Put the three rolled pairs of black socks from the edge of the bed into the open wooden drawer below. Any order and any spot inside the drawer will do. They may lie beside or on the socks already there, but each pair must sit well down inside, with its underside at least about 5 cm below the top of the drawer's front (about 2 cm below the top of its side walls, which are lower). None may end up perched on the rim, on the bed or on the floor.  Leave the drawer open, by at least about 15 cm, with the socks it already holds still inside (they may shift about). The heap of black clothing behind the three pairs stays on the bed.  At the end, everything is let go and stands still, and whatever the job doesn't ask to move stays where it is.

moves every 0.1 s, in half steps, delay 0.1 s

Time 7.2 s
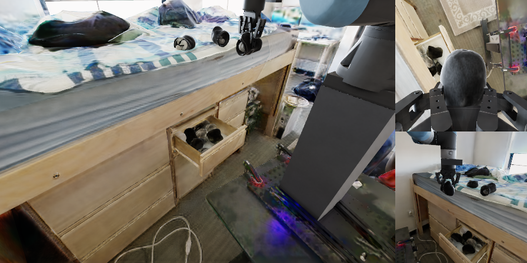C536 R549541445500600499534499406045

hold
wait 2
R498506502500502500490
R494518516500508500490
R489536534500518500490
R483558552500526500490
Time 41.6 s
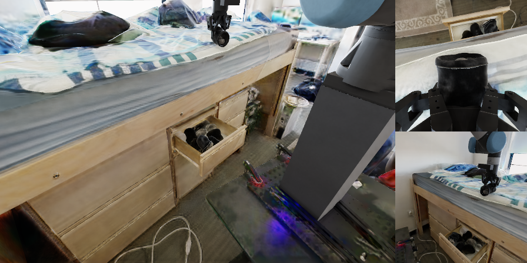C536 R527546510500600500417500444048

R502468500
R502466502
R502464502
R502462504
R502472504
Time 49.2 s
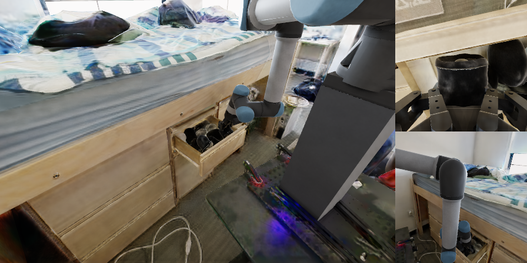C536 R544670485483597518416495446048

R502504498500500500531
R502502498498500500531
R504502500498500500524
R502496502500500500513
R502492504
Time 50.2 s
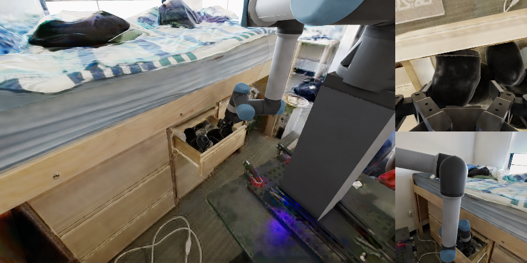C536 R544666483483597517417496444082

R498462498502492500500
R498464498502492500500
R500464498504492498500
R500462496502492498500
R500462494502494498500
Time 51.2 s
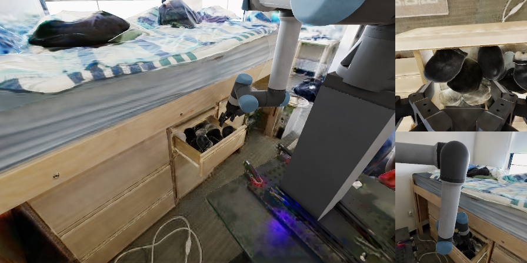C536 R544653479483597517424498435085

R498464490502492500500
R498466492502492498500
R498466490502494498500
R498476496
R498486500
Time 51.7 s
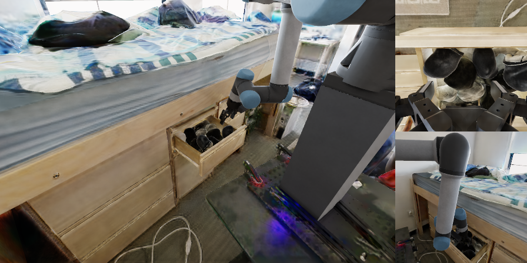C536 R544646476483597517428499431085

R498494504
R498494504
R498496504
hold
hold
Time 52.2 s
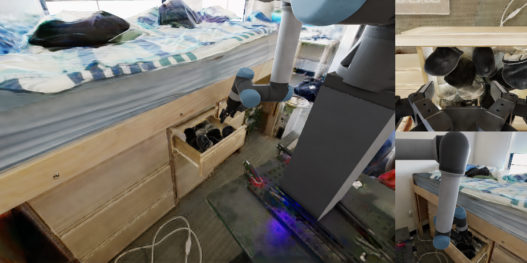C536 R543645476483597518428500430085

hold
hold
hold
hold
hold
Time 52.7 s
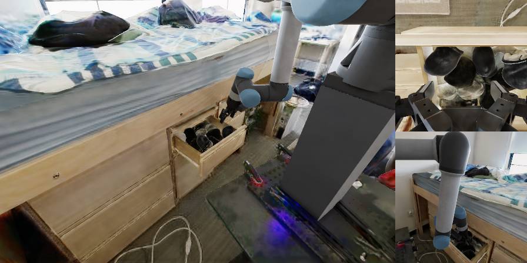C536 R543645476483597518428500430085

hold
hold
hold
hold
hold
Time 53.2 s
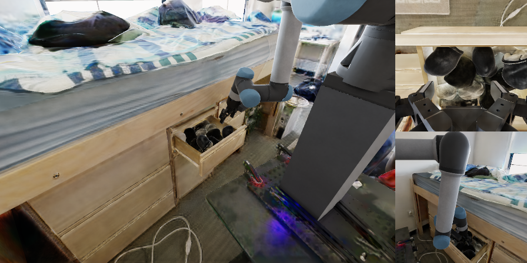C536 R543645476483597518428500430085

done
